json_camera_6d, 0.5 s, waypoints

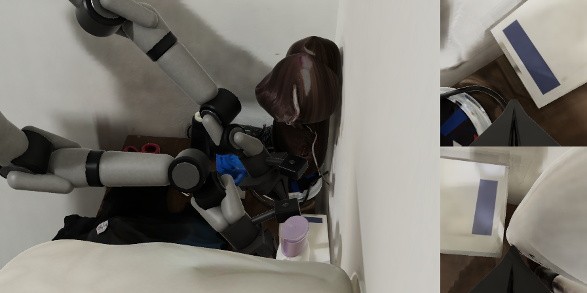R 103 222 1193, 63 71 31, -2 42 -91, 0. L 131 115 1367, 52 78 35, -58 62 -53, 0. Camera 934, 0 -81 -59
{"right": {"position": [0.103, 0.222, 1.193], "rotation": [0.775, -0.567, -0.280, -0.021, 0.419, -0.908], "gripper": 0.000}, "left": {"position": [0.131, 0.115, 1.367], "rotation": [0.626, -0.075, -0.777, -0.579, 0.622, -0.527], "gripper": 0.000}}

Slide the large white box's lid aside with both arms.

{"right": {"position": [0.106, 0.223, 1.210], "rotation": [0.768, -0.574, -0.285, -0.023, 0.421, -0.907], "gripper": 0.000}, "left": {"position": [0.126, 0.129, 1.363], "rotation": [0.626, -0.074, -0.776, -0.584, 0.614, -0.530], "gripper": 0.000}}
